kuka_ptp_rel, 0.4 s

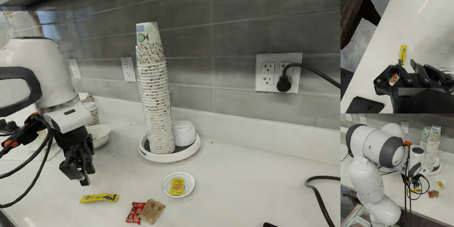R joints -14 -9 8 -163 4 157 40, 373 -37 88, 3 2 -100, 75 66 4, 40. Camera 215 -515 423, 67 64 -39, 65 -75 -11

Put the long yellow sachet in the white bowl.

PTP_REL {A1 -0.68, A2 3.55, A3 0.36, A4 1.02, A5 -2.88, A6 1.68, A7 5.59}
GRIP(40.2)
